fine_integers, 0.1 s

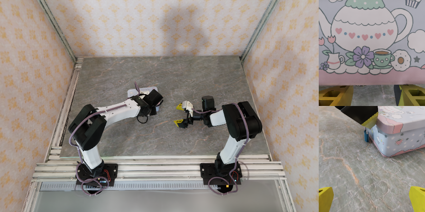R 288 -101 50, 19 93 -33, 98 -21 -3, 80. L 312 65 63, 46 0 -89, 13 -99 7, 44. Camera -169 3 955, 49 -1 -87, -1 -100 0
28753,-10124,4965,-16333,-12990,-11347,7982,31161,6549,6331,30116,2230,7359,4400

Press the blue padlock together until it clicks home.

28774,-10118,4947,-16331,-12989,-11346,8027,29605,7526,4305,31311,1827,4643,4306
